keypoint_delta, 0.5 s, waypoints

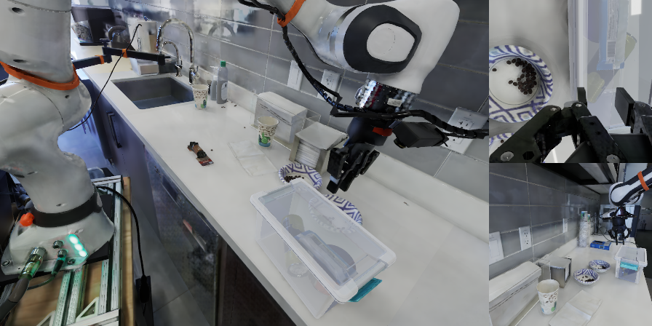R 233 315 399, -17 98 -11, -85 -20 -49, 36. Camera 514, 5 56 82, 100 -9 0

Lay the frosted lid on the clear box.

R463458472522497515530511517
